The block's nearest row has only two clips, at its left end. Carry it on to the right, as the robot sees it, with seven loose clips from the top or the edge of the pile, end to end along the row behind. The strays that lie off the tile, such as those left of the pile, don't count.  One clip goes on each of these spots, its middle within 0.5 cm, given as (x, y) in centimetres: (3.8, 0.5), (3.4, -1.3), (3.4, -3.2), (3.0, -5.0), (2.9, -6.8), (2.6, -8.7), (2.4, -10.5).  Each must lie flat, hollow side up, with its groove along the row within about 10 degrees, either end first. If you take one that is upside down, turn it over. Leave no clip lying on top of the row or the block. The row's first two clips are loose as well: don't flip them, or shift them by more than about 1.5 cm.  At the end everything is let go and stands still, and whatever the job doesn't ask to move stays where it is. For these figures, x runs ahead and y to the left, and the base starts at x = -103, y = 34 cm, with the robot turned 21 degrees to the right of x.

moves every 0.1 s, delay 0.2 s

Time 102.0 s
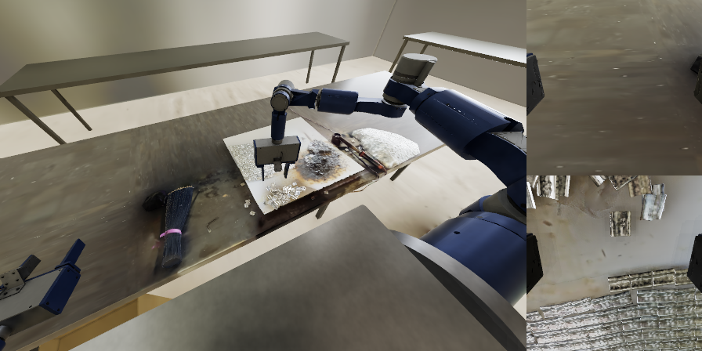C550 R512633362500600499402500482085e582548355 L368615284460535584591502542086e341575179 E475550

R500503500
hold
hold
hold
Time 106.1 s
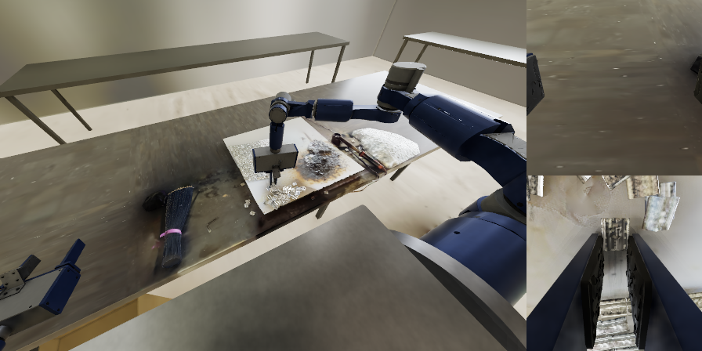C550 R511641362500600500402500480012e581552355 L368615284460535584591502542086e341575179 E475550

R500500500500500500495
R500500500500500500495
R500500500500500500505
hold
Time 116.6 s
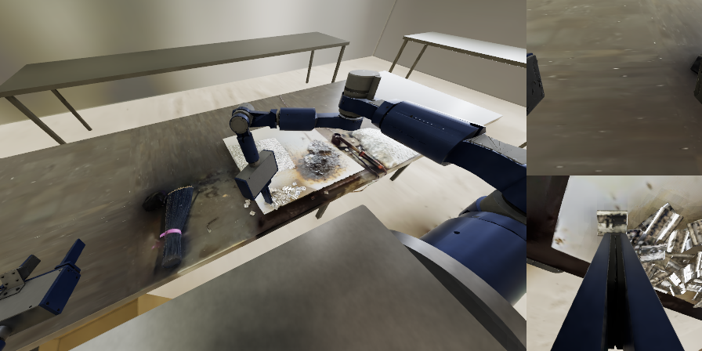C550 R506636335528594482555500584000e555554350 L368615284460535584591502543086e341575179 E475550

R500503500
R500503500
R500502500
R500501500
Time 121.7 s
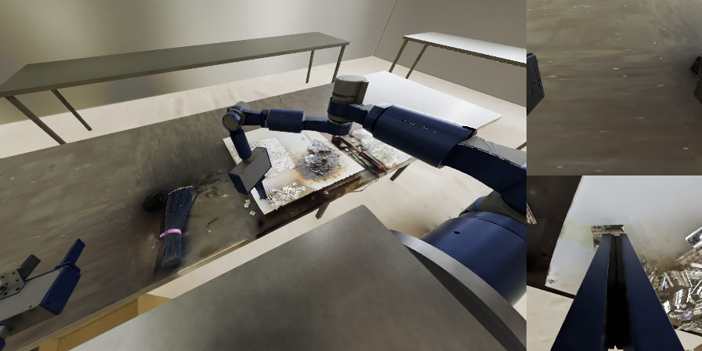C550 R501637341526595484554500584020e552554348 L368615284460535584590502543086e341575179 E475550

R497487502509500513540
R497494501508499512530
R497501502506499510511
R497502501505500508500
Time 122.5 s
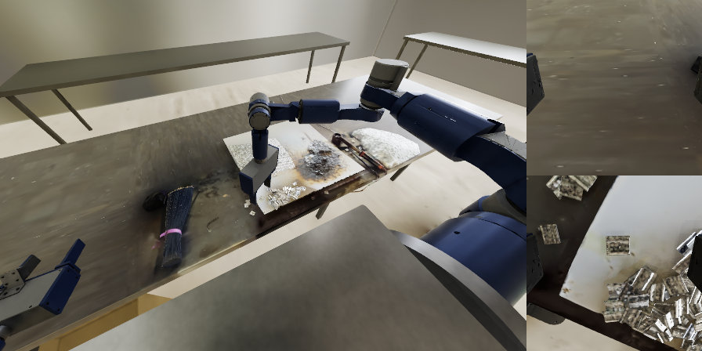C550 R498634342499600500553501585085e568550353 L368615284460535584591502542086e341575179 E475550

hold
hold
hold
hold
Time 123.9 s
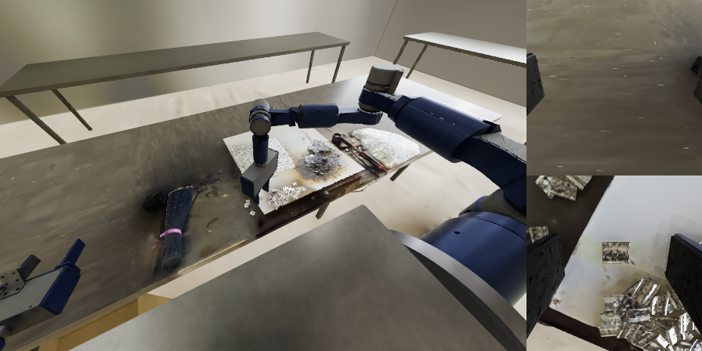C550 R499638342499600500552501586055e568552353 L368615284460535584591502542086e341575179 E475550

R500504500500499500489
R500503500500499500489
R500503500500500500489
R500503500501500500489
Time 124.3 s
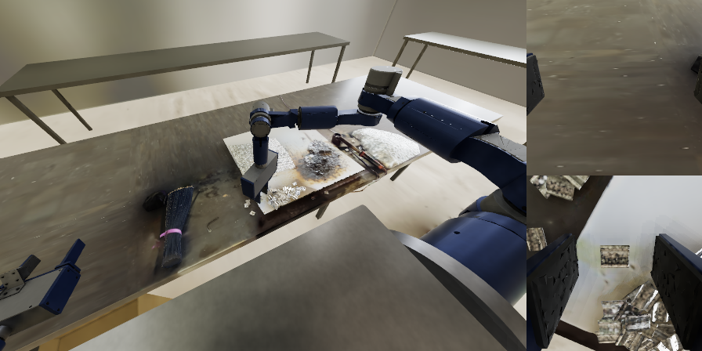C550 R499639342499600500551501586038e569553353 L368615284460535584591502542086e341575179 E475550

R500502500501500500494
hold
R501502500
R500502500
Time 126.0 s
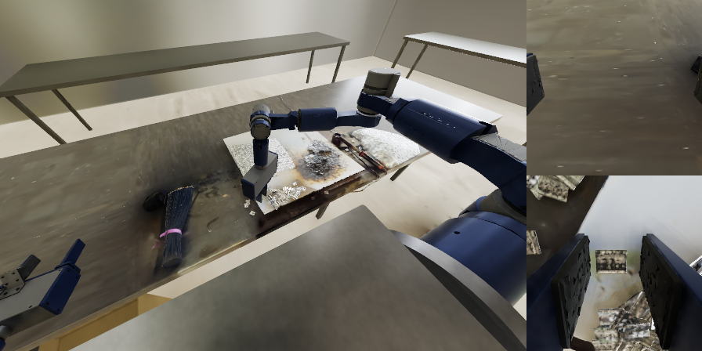C550 R499641343499600500551500586026e568554353 L368615284460535584591502542086e341575179 E475550

R500500500500500500489
R500500500500500500491
R500500500500500500492
R500500500500500500493
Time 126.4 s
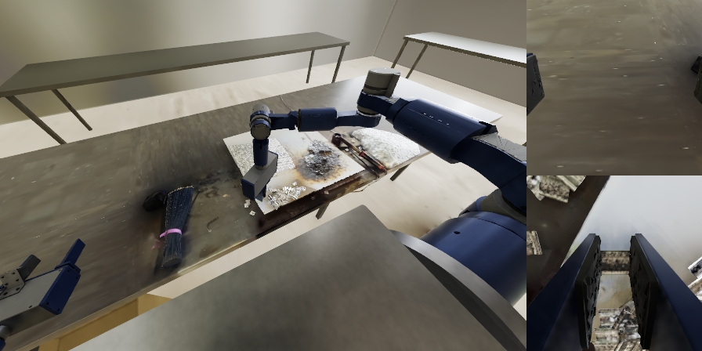C550 R499641343499600500551500586015e568554353 L368615284460535584591502542086e341575179 E475550

R500500500500500500495
R500500500500500500495
R500500500500500500505
hold
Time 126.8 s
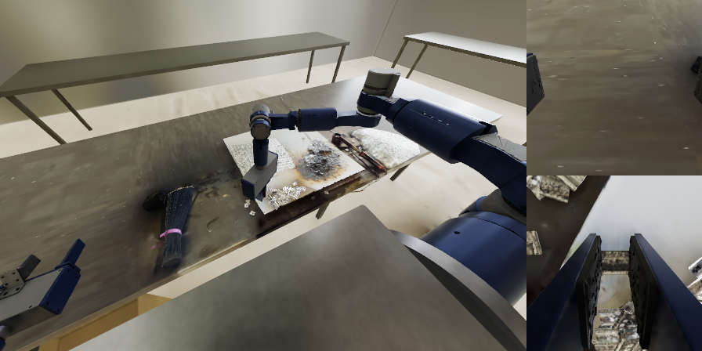C550 R499641343499600500551500586015e568554353 L368615284460535584591502542086e341575179 E475550

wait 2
R500496500
R500492500
R501487502500504500500
R502484503500508500500
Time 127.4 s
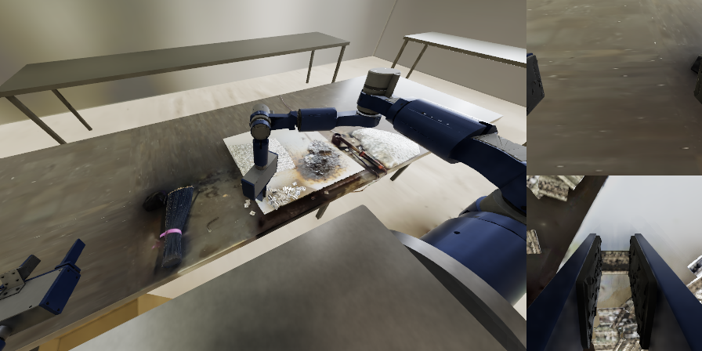C550 R499640343500600500551500586015e569554354 L368615284460535584591502542086e341575179 E475550

R510486512500510500500
R518489521500511500500
R521494525500511500500
R522497526500509500500
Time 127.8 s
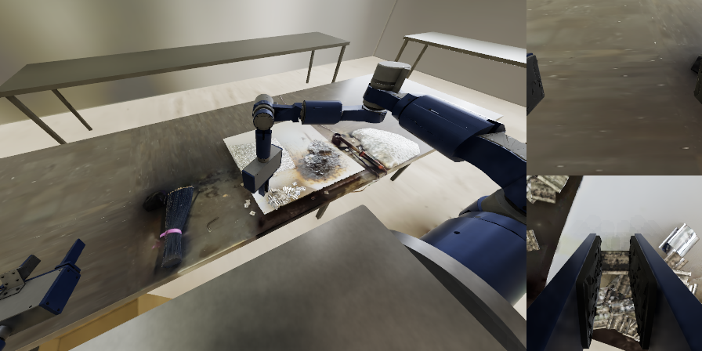C550 R503634348500600501563500578015e573551354 L368615284460535584591502542086e341575179 E475550

R519498522500507500500
R518499523500509500500
R520499525500511500500
R519499523500512500500
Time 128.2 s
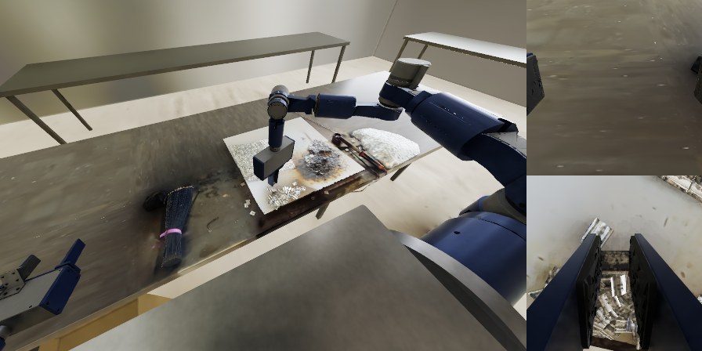C550 R512634358500600501573500569015e582550355 L368615284460535584591502542086e341575179 E475550

R516500520500512500500
R513501517500511501500
R511501514500511501500
R505500508500507500500
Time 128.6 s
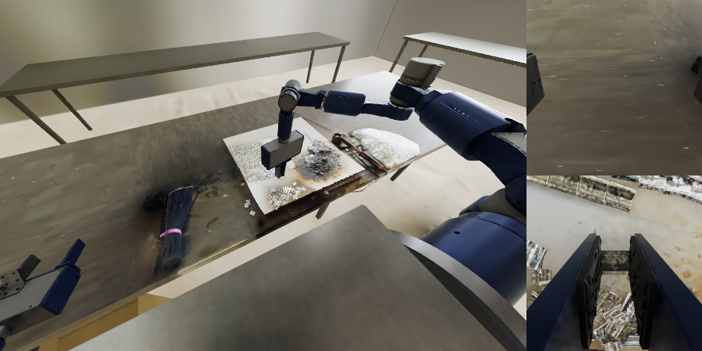C550 R519633366500600501582499557015e587549355 L368615284460535584591502542086e341575179 E475550

R503501506500507500500
R505502509500509500500
R503501506500506500500
R501502504500507500500
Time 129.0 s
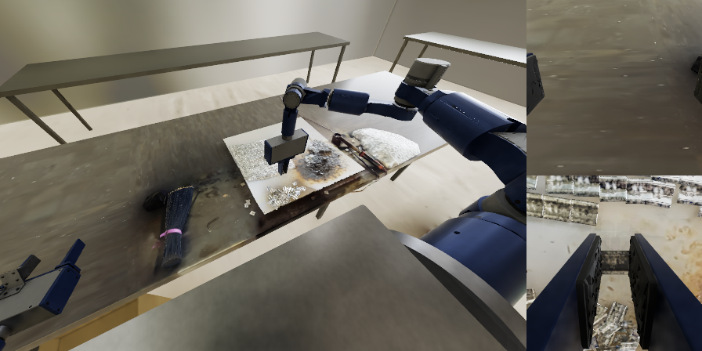C550 R522634371500600501590500544015e590550355 L368615284460535584591502542086e341575179 E475550

R500504505500509500500
R499503504500506500500
R498502502
R497503501
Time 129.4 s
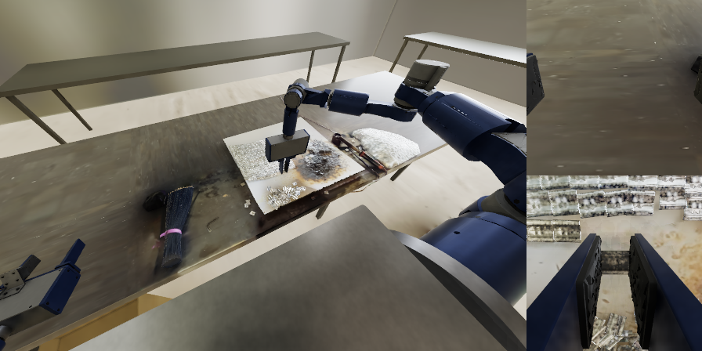C550 R522635373500600501594500535015e590550355 L368615284460535584591502542086e341575179 E475550

R497503501
R497503501
R497503501
R498502500
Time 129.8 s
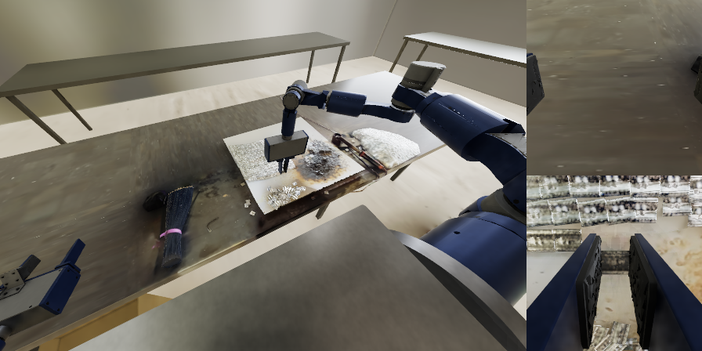C550 R521637374500600501594500533015e589551355 L368615284460535584591502542086e341575179 E475550

hold
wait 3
R497501501
R496503501
R497502501
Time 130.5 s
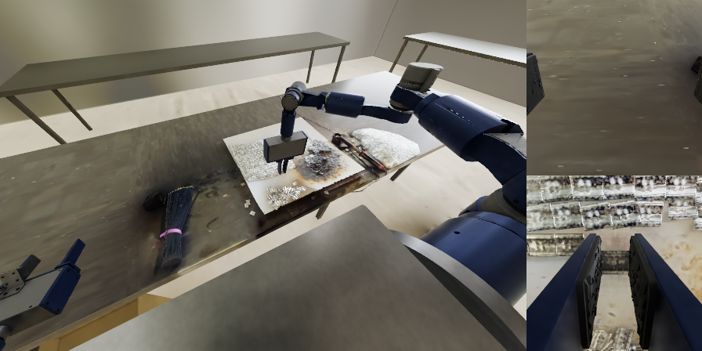C550 R521638374500600501594500533015e588552355 L368615284460535584591502542086e341575179 E475550

R498502501
R497502501
R497501500
R498501500
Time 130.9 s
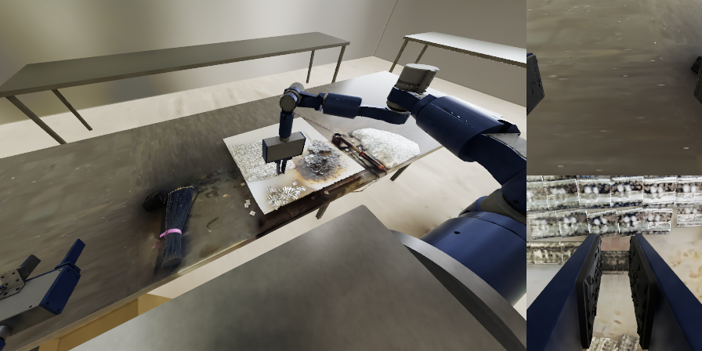C550 R519639375500600501594500533015e587553355 L368615284460535584591502542086e341575179 E475550

R498502501
R498501501
R499501500
R499500500
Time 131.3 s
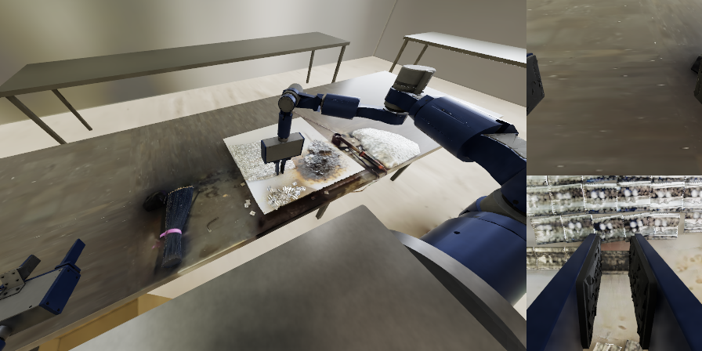C550 R518639375500600501594500533015e586553355 L368615284460535584591502542086e341575179 E475550

hold
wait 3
R500500500500500500514
R500500500500500500508
hold
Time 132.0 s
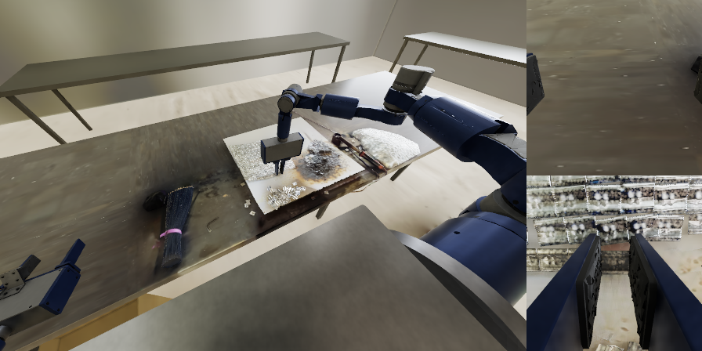C550 R518640375500600501594500533019e585553355 L368615284460535584591502542086e341575179 E475550

hold
hold
hold
hold
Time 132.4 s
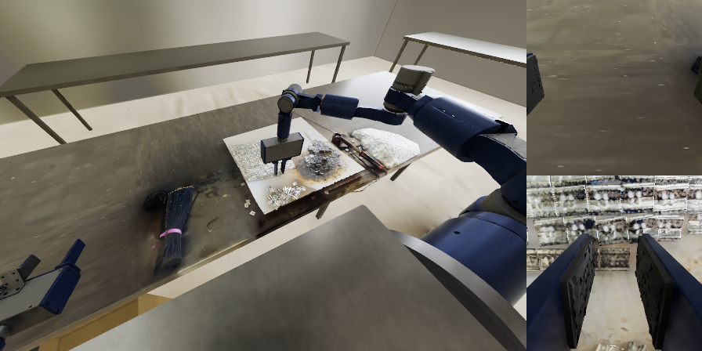C550 R518640375500600501594500533023e585553355 L368615284460535584591502542086e341575179 E475550

R500496500
R500492500
R500489500500492500540
R500488500500484500540
R499486496500483500539
R498484492500484500523
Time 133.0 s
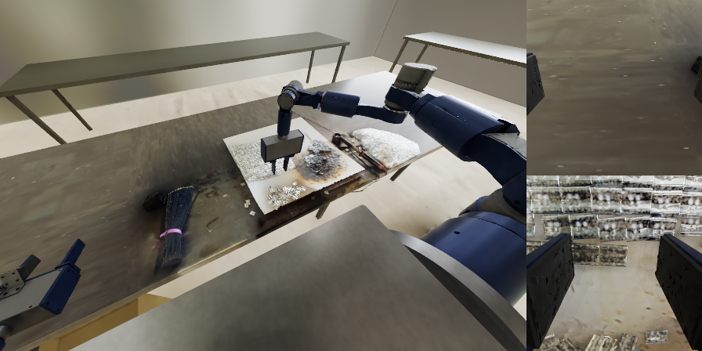C550 R518636375500600501589499545063e585551355 L368615284460535584591502542086e341575179 E475550

R496487483500484500505
R495490475500483500500
R495494474499483500500
R495498476499483500500
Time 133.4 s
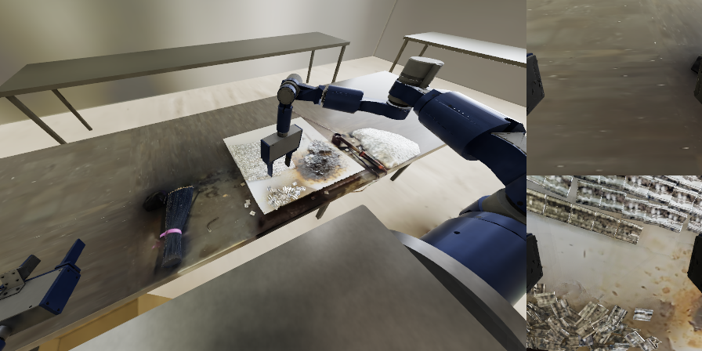C550 R517631370500600501577500563086e586549355 L368615284460535584591502542086e341575179 E475550

R496500478500483500500
R496500480500483500500
R496500483500483500500
R497500484500483500500
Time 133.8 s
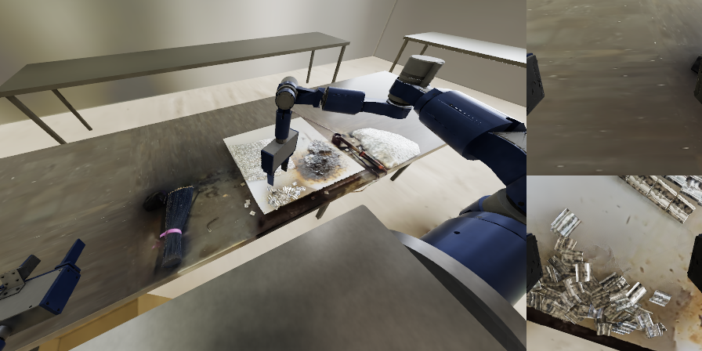C550 R515630359500600500555500583086e585548355 L368615284460535584591502542086e341575179 E475550

R497501486500483500500
R497501488500484500500
R499500493500491500500
R499501494500491500500
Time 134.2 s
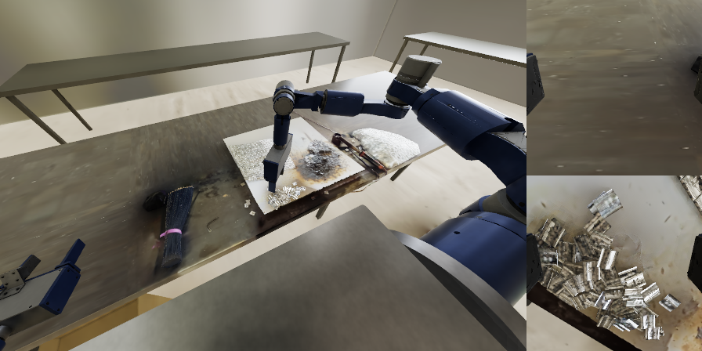C550 R513630352500600500532500595086e584548355 L368615284460535584591502542086e341575179 E475550

R498502493500486500500
R499501495500491500500
R500502496500492500500
R499503496500488500500
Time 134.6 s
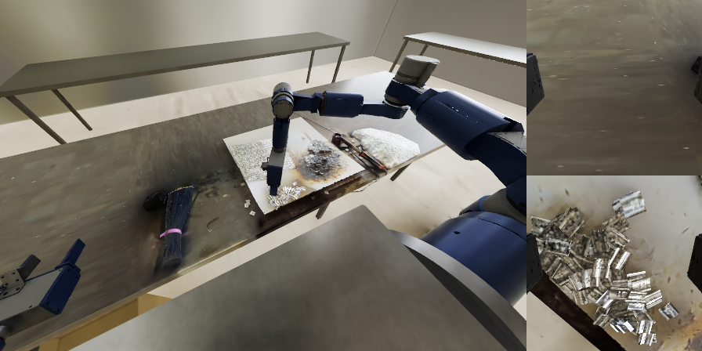C550 R512630350500600500518500598086e583549355 L368615284460535584591502542086e341575179 E475550

R499502497500490500500
R500503498500495500500
R500504499
R500505500500499500500
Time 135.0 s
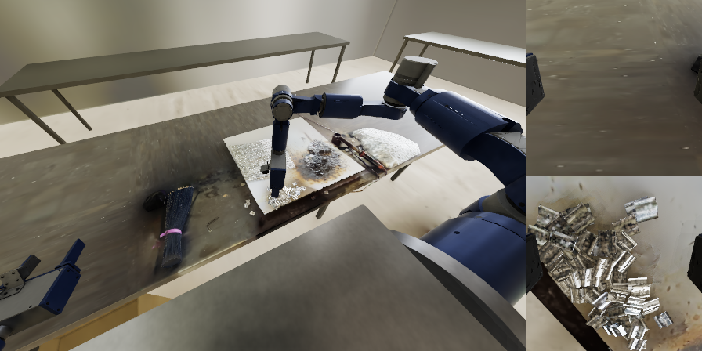C550 R512631349499600500504500600086e583549355 L368615284460535584591502542086e341575179 E475550

R500503500
hold
hold
hold
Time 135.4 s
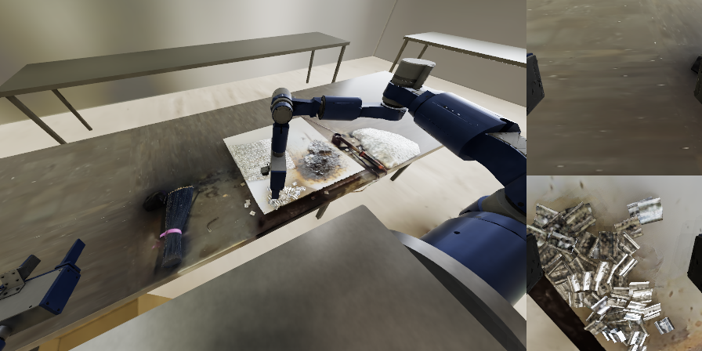C550 R512633349499600500503500600086e582550355 L368615284460535584591502542086e341575179 E475550

hold
R502502499500500495460
R504503498500500490460
R502502498499500491460
R502502498499500491460
R503502498500499490469
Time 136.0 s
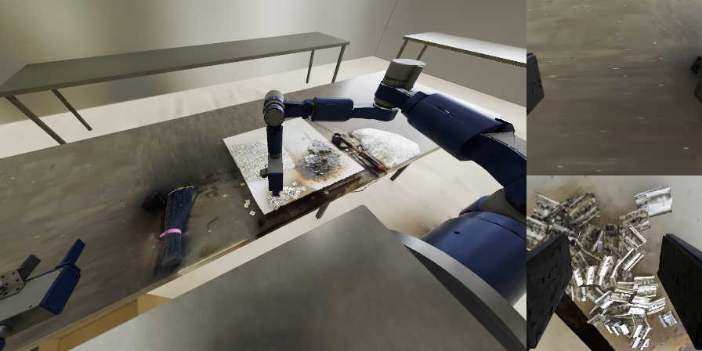C550 R513634348508600500502500600040e576550354 L368615284460535584591502542086e341575179 E475550

R503502497500499490484
R503503498500500489500
R502504498500500487500
R501502498499500491500
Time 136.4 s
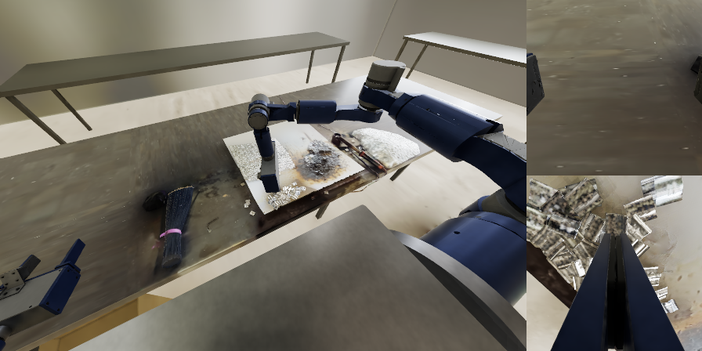C550 R515635347523597500502500600000e566551353 L368615284460535584591502542086e341575179 E475550

R500502499
R501504500
R500504500
R500503500
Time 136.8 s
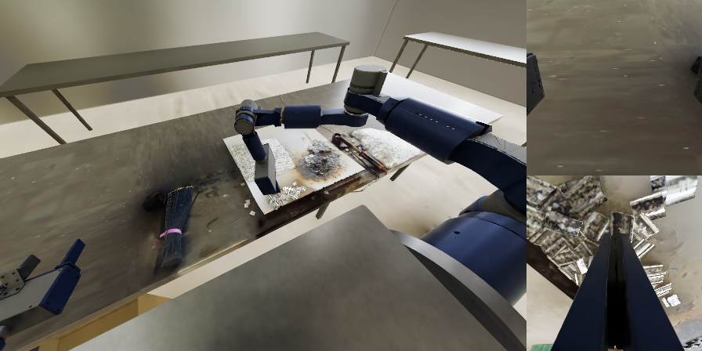C550 R515636346533594499502500600000e559552351 L368615284460535584591502542086e341575179 E475550

hold
R500501500
R500502500
hold
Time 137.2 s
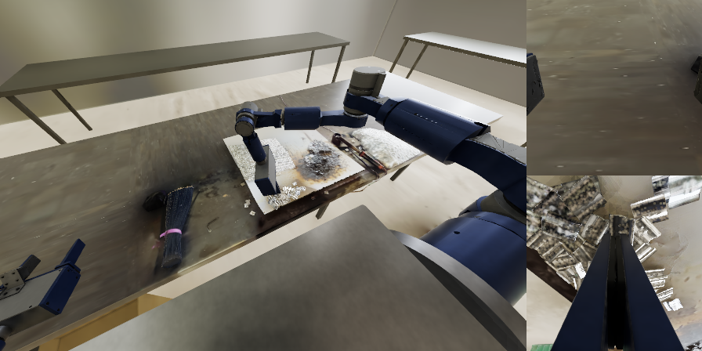C550 R515637346533594499502500600000e559553351 L368615284460535584591502542086e341575179 E475550

R500501500
R500502500
R500502500
R500500500
hold
hold
R500499500
R500498500
R500497499
R499498499
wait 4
R499499500
R499501500500499500500
R498503501
R497504501
R496504500
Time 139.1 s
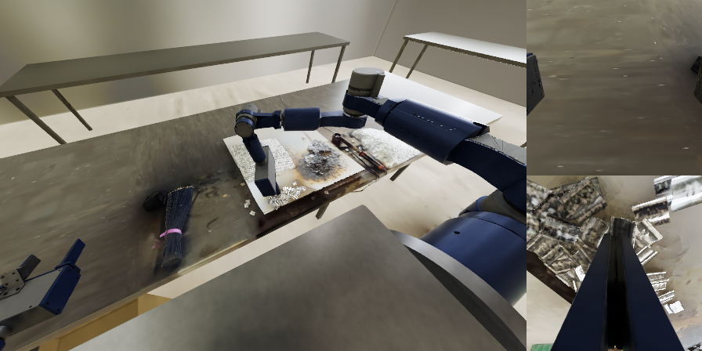C550 R515638347533594499501500600000e558553351 L368615284460535584591502542086e341575179 E475550

R495501500
R495500501
R494500500
R493499500
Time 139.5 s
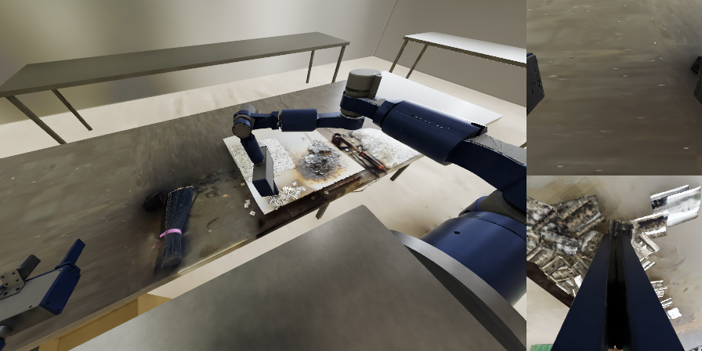C550 R513639347534594499501500600000e556554350 L368615284460535584591502542086e341575179 E475550

R494500501
R495502501
R493502500
R492501501
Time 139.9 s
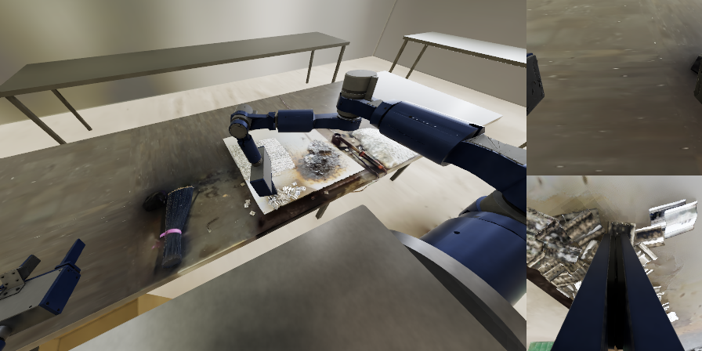C550 R512639347535594499500501600000e554554349 L368615284460535584591502542086e341575179 E475550

R491501501
R490500500
R490500501
R491500501
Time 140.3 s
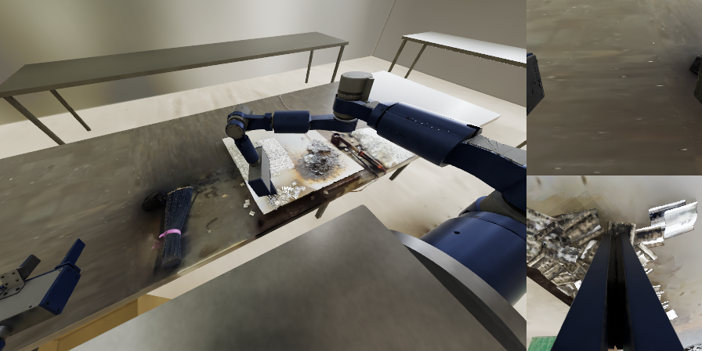C550 R511639347538593499500501600000e552554348 L368615284460535584591502542086e341575179 E475550

R491501501
R490502501
R488501501
R488501501501501503500
